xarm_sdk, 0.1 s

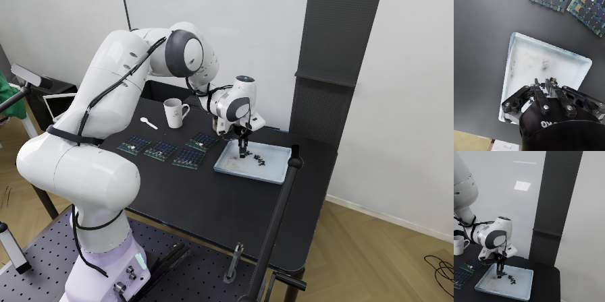R 650 -105 44, 0 1 -100, 94 34 0, 23. Camera -285 -437 862, 71 31 -63, 39 -92 -1
arm.set_servo_cartesian([649.6, -105.5, 43.5, -179.9, -0.5, 109.8])
arm.set_gripper_position(226)

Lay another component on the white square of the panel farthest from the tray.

arm.set_servo_cartesian([622.8, -15.1, 58.5, -179.6, 0.0, 105.3])
arm.set_gripper_position(0)
